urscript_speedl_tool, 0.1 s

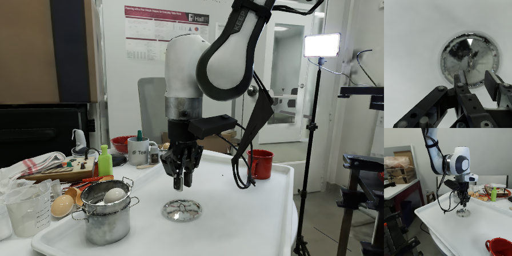R -20 248 535, 0 100 -1, -64 0 -77, 30. Camera 323, 0 20 98, 100 -1 0

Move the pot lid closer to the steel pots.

speedl(in_tool([0.000, 0.000, 0.000, 0.00, 0.00, 0.00]), a=5)
rq_move(167)
